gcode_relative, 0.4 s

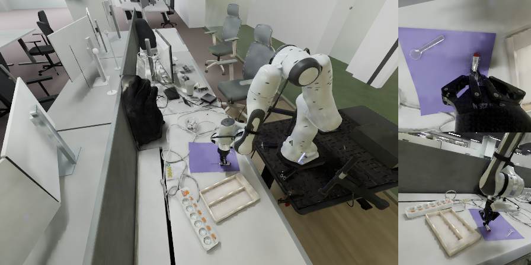R 437 -81 24, 0 0 -100, 20 98 0, 13. Camera 746 550 931, -18 -71 -68, -97 25 -1

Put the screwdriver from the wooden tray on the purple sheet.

G91 G1 X0.2 Y0.0 Z0.2 A0.0 B0.0 C0.0 S0.4
